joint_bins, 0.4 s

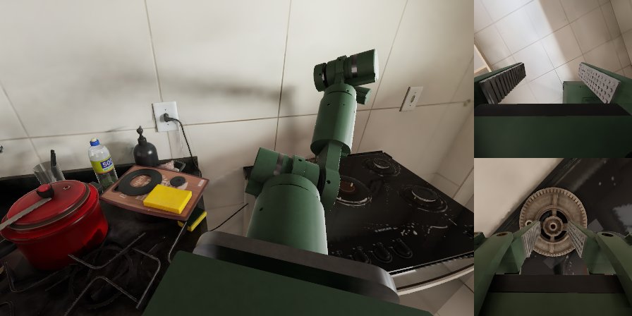R joints 101 31 -37 53 24 61 -14, -98 -1018 32, -4 -17 -99, -97 24 0, 47. L joints -110 -92 106 -137 1 141 -15, 444 436 3, 28 0 -96, 1 -100 1, 85. Torso joints 172. Base. Head -76 31. Camera 66 -52 595, 21 -82 -53, -97 -25 1

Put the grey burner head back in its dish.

133 124 125 128 130 125 127 161 128 128 128 128 128 128 128 255 128 128 128 128 128 128
